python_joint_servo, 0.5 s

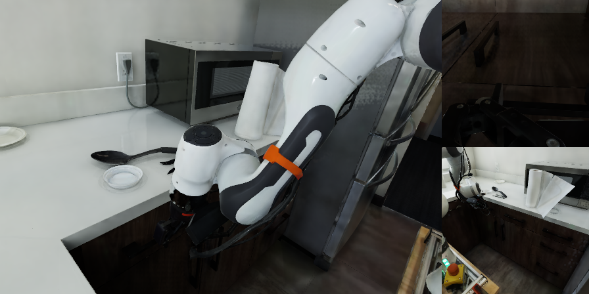R joints 38 42 -4 -108 -24 159 53, 555 356 -131, 25 -6 -97, -6 100 -8, 88. Camera 150 671 386, 62 -66 -43, -69 -72 11
arm.servo_j([0.660, 0.725, -0.078, -1.892, -0.425, 2.771, 0.918])
arm.gripper.move(0.088)

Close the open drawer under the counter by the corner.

arm.servo_j([0.633, 0.772, -0.050, -1.833, -0.391, 2.753, 0.861])
